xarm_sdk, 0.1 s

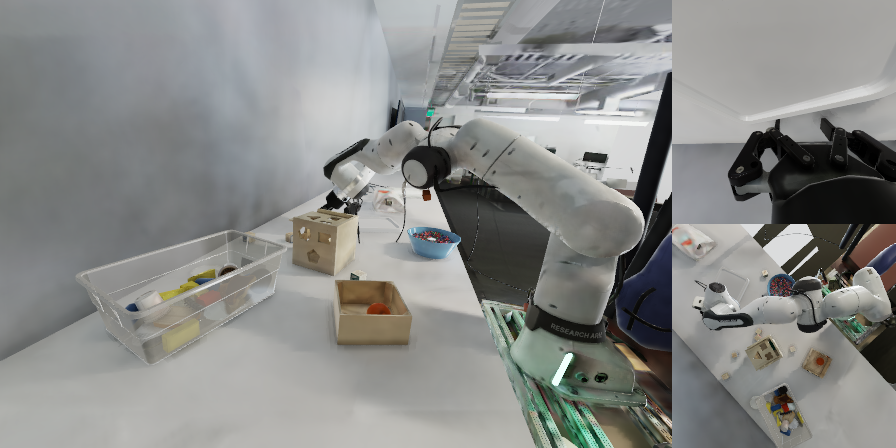R 726 -507 10, 64 -6 -77, 7 100 -2, 74. Camera 328 621 358, 25 -93 -29, -96 -28 6
arm.set_servo_cartesian([726.3, -507.0, 10.3, -178.9, 40.0, 176.8])
arm.set_gripper_position(715)

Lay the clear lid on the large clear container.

arm.set_servo_cartesian([676.3, -512.0, 12.3, -180.7, 39.6, 178.4])
arm.set_gripper_position(719)
